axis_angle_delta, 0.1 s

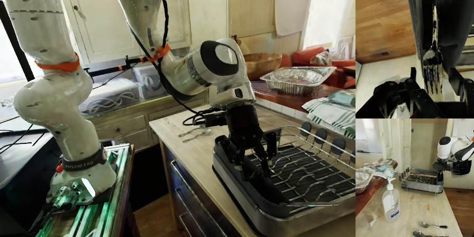R 468 -216 174, 1 -61 -79, 100 1 0, 51. Camera 284 -546 509, 5 90 -43, 99 -11 -11

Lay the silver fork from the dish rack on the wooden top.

position: 0.0 0.0 0.0; rotation: -0.61 0.77 -0.18 0.1; gripper: 4.6
